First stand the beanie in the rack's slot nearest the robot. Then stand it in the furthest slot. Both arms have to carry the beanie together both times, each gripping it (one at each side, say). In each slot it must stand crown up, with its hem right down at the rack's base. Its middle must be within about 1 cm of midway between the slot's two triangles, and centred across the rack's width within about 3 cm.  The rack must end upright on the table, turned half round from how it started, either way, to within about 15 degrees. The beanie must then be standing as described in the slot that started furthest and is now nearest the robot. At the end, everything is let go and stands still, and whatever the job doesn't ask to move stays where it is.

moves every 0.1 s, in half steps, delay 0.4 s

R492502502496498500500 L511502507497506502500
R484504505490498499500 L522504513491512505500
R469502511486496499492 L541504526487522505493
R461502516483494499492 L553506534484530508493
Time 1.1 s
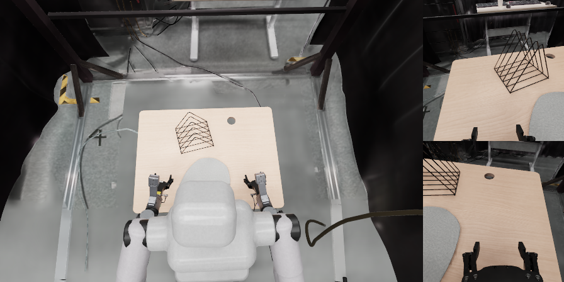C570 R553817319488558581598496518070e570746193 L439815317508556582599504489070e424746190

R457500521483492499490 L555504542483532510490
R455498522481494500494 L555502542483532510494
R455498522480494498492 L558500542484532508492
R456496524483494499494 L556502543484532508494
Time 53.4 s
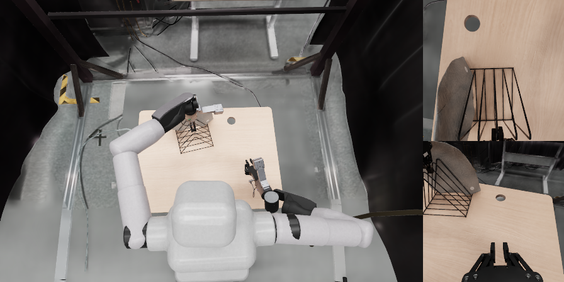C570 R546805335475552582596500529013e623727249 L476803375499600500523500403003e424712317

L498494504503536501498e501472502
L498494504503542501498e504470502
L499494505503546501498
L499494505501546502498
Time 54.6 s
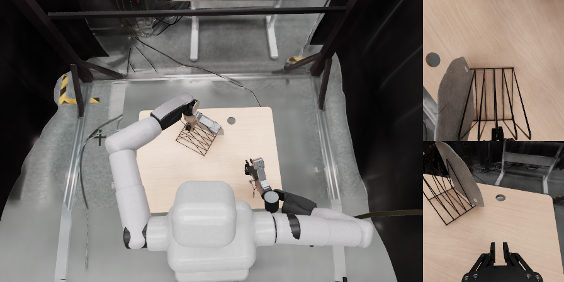C570 R546805335475552582596500529013e623727249 L476802375501600502444502417003e424704318

L499494505502546499498
L500494504500546500498
L501494506501546502498
L502496508502548499498
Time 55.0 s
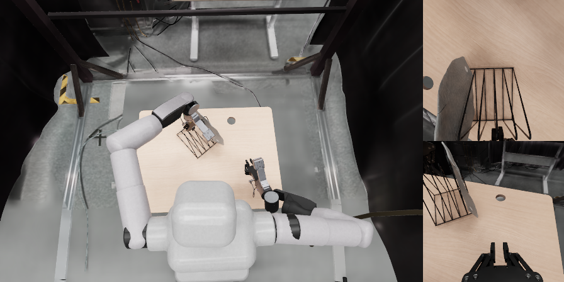C570 R546805335475552582596500529013e623727249 L476802375502600501419502441003e426702318

L503496505502548499498
L500496504502546499498
L504496502500546500498
L502496503500546500498
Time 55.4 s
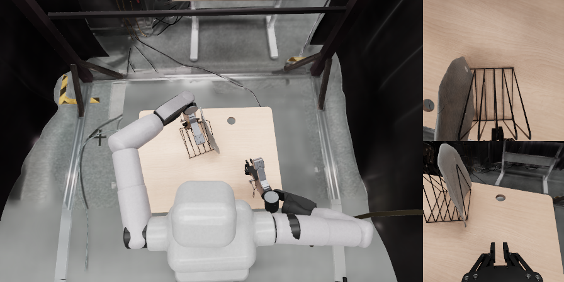C570 R546805335475552582596500529013e623727249 L476802375502600500404502473003e428702319

L504498502499546498498
L505498501499546498498
L508496502501546497498
L509496499501546497498
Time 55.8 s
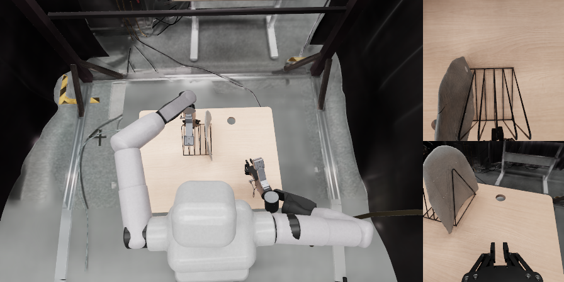C570 R546805335475552582596500529013e623727249 L475802375501600500400501508003e430702319

L509496499498544497498
L509496499498544497498
L503494501500548500498
L499494503500548500498
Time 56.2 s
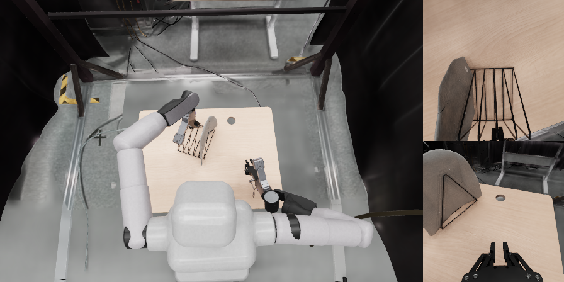C570 R546805335475552582596500529013e623727249 L475802375500600500409500542003e432704319

L503496501499546498498e526468501
L501494502500546500498e528468500
L494494506504548502498
L498496504503544501498
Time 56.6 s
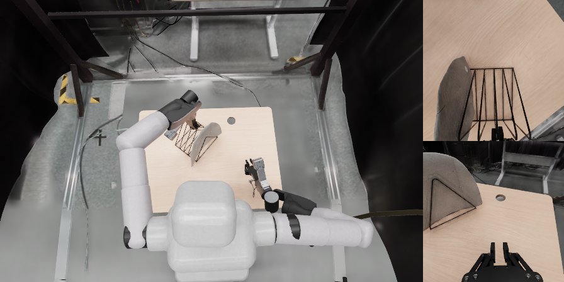C570 R546805335475552582596500529013e623727249 L475802375501600498426502567003e434703320

L503496501501540502498
L501496502501532502498e494506501
L501496502503526501498e484512500
L509502499502516496498
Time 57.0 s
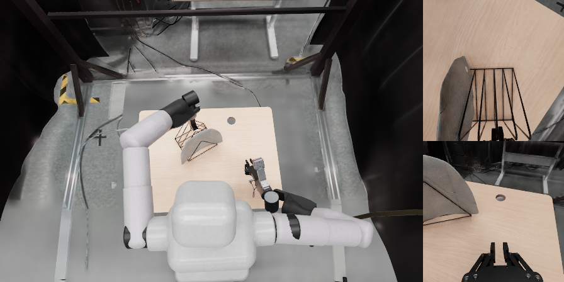C570 R546805335475552582596500529013e623727249 L476802375501600498455503589003e438699320

L508504498501512497498
L504506500
L503506501502500499498e484518500
L501506502e484522500
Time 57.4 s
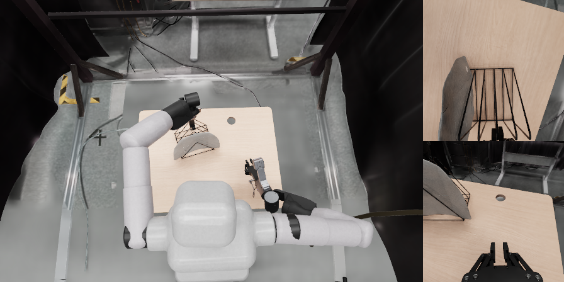C570 R546805335475552582596500529013e623727249 L475802375499600499473500596003e438699320

L506504499
L506502499
L503502498
L503502498
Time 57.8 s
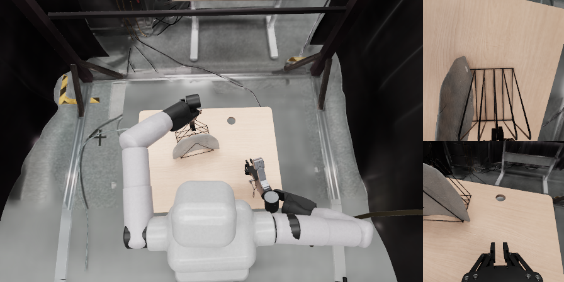C570 R546805335475552582596500529013e623727249 L475803376499600501475499597003e437700320

L503502498
L503502498
hold
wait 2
L502500499500502500518
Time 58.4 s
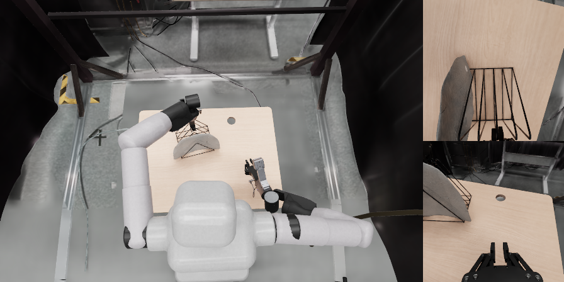C570 R546805335475552582596500529013e623727249 L476804376500600501475499597003e435702320

L502500499500502500518
L500496500500500500514
L500492500
L500476500
L499460503
L500434507
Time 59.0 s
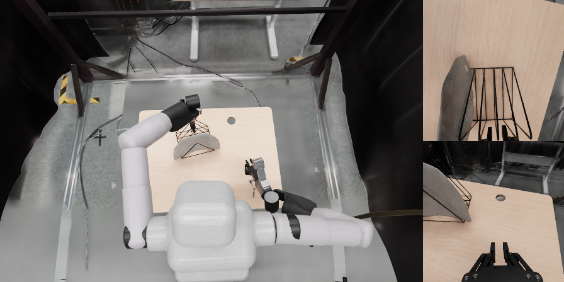C570 R546805335475552582596500529013e623727249 L476804375500600500476500597019e435701320

L498416508
L497410511
L497414511
L498450508
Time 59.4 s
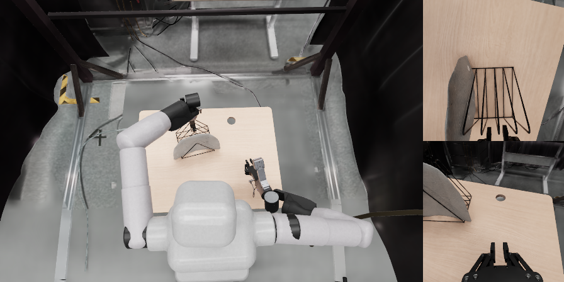C570 R546805335475552582596500529013e623727249 L476799375500600500476500597020e435698319

L494480506
L496498500
L495498503
L495498503
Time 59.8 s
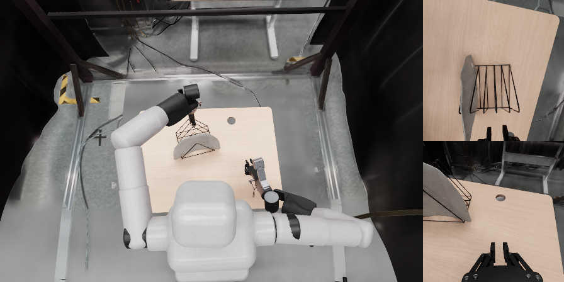C570 R546805335475552582596500529013e623727249 L476783376501600500476500597020e434690318

L495498503
L498496504
hold
hold
hold
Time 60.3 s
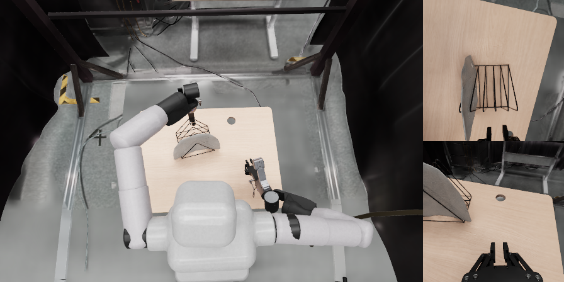C570 R546805335475552582596500529013e623727249 L476783376500600500476500597020e434689317

hold
R500500500499500498540 L500488500500500500540
R500500500499500498540 L500476500500500500540
R499498498498500501540 L500482500500500500539
R499498498498500501526 L500484500500500500520
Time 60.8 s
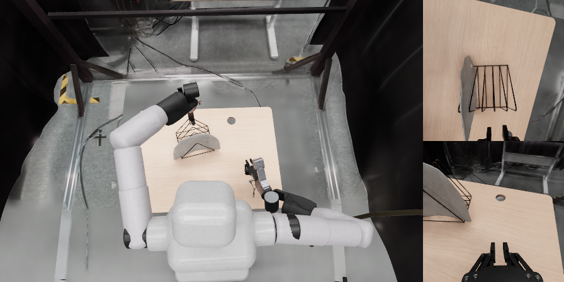C570 R546805335475552582596500529013e623727249 L476782376500600500476500597020e434688317

R500498500500500500514 L499484498500500500509
R500500500500500500505 L500482500
L500484500
L500486500
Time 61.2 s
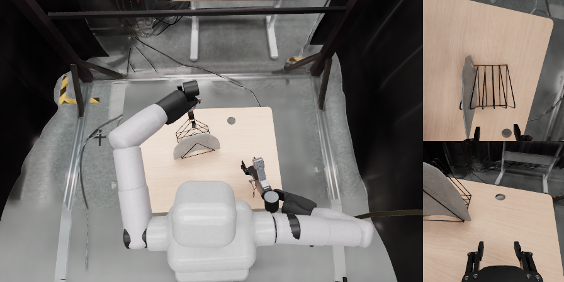C570 R546805334475553581596500529060e623727249 L476779376500600500475500597065e434686317

L498488501
L498488501
L500488500
L500492500
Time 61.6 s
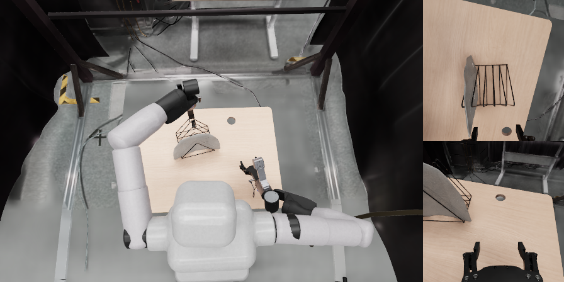C570 R546804335475553581596500529069e623727249 L476776376500600500476500597070e434685316

hold
hold
hold
hold
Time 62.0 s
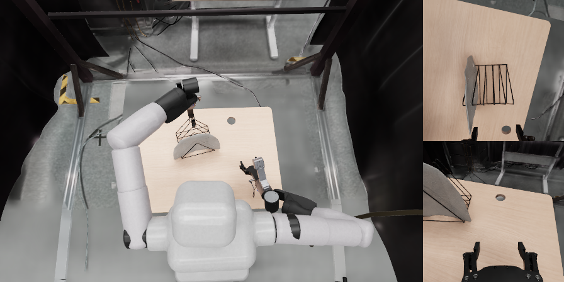C570 R546804335475553581596500529069e623727249 L476774376500600501475500597070e434683316

hold
hold
hold
hold
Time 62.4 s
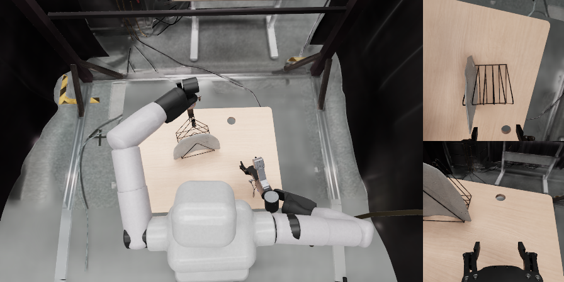C570 R546804335475553581596500529069e623727249 L476774376500600501476500597070e434683316

hold
hold
hold
hold
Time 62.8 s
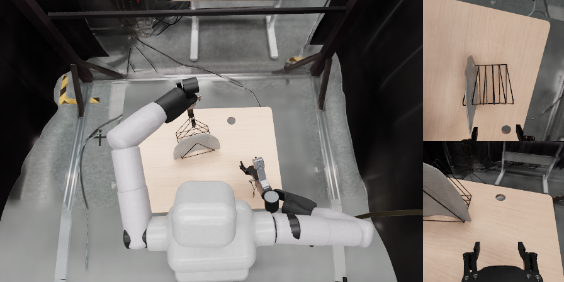C570 R546804335475553581596500529069e623727249 L476774376500600501476500597070e434683316

hold
hold
hold
hold
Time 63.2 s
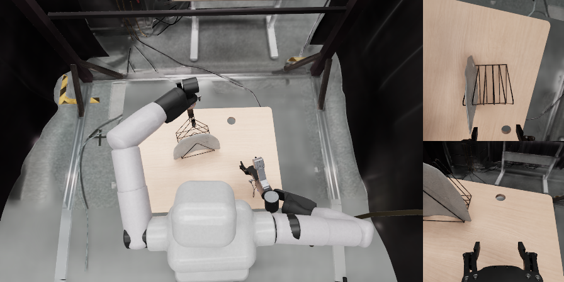C570 R546804335475553581596500529069e623727249 L476774376500600501475500597070e434683316

done
